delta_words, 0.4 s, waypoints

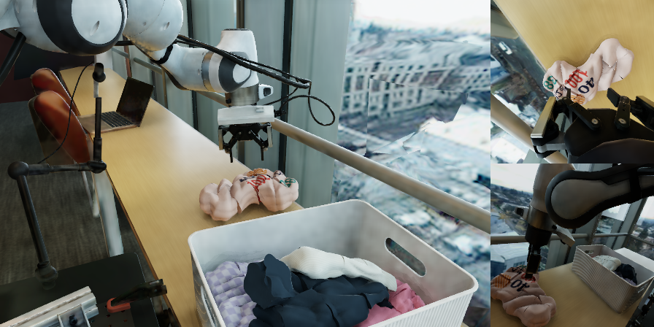R 5 382 931, 7 99 9, -100 7 1, 81. Camera 527, 0 39 92, 100 0 0

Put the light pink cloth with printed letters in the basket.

R right 15 down 88 away 11 ccw 1 close 1
